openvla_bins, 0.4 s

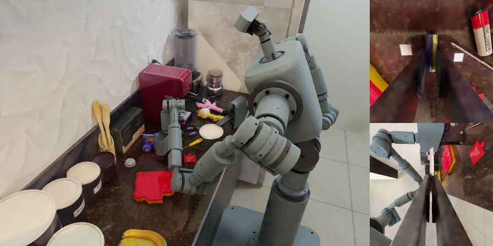R 167 8 1384, -73 45 -52, 5 79 61, 2. L -84 180 1389, 0 83 56, 40 -52 76, 13. Camera 948, 0 -83 -56

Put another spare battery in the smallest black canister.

128 128 128 128 128 128 0 128 96 103 127 128 127 0
